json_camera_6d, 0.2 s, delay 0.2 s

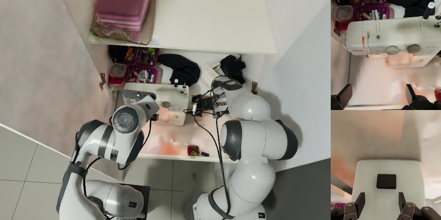R 135 -11 1199, -79 17 59, -9 92 -39, 60. L -103 19 861, 0 -3 100, 99 12 0, 90. Camera 1168, 2 -42 -91
{"right": {"position": [0.135, -0.011, 1.199], "rotation": [0.611, 0.360, 0.705, -0.093, 0.917, -0.388], "gripper": 0.060}, "left": {"position": [-0.103, 0.019, 0.861], "rotation": [0.121, -0.992, -0.028, 0.993, 0.121, 0.001], "gripper": 0.090}}

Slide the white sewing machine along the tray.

{"right": {"position": [0.085, -0.009, 1.191], "rotation": [0.586, 0.371, 0.721, -0.076, 0.910, -0.407], "gripper": 0.060}, "left": {"position": [-0.103, 0.019, 0.861], "rotation": [0.121, -0.992, -0.028, 0.993, 0.121, 0.001], "gripper": 0.090}}
